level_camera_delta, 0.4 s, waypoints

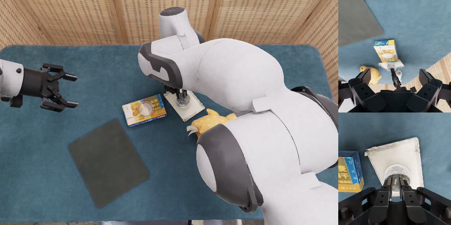R 52 819 393, 12 94 -31, 93 -1 36, 12. L -292 684 335, 70 70 13, -19 0 98, 85. Camera 874, 1 93 36, 100 -1 0

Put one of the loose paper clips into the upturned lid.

R500497499499499500494 L500500500500500500501
